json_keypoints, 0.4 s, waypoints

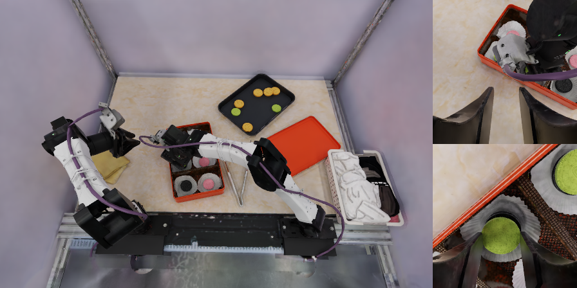R 251 187 41, 21 44 -87, 89 -45 -1, 43. L 236 313 253, 62 -69 -38, -75 -67 -1, 29. Camera -149 42 932, 48 0 -88, 2 -100 1
{"right": {"points": [225.0, 134.5, 145.5, 222.7, 201.0, 40.8, 278.9, 172.5, 40.5]}, "left": {"points": [161.9, 395.6, 298.8, 217.6, 296.9, 252.4, 254.3, 329.6, 252.8]}}

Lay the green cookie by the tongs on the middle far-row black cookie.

{"right": {"points": [225.6, 134.3, 147.5, 226.9, 197.7, 42.1, 274.6, 173.3, 41.7]}, "left": {"points": [162.3, 395.5, 298.7, 217.6, 296.2, 252.9, 255.2, 329.6, 253.4]}}
